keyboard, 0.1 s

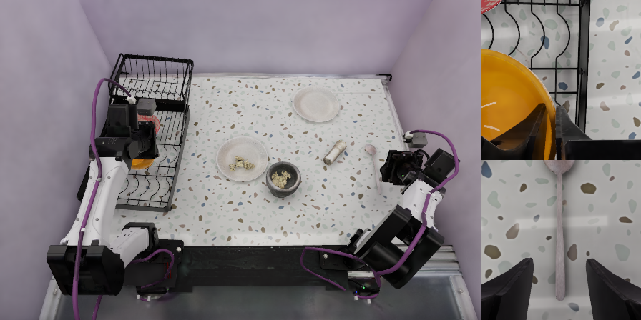R 478 843 442, 1 61 79, 100 1 -2, 43. L -248 766 462, 9 76 64, 100 -7 -6, 8. Camera 942, 1 87 49, 100 -1 0

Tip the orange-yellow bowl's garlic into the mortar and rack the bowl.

L> a10 f5 w2 i2 j1 x8
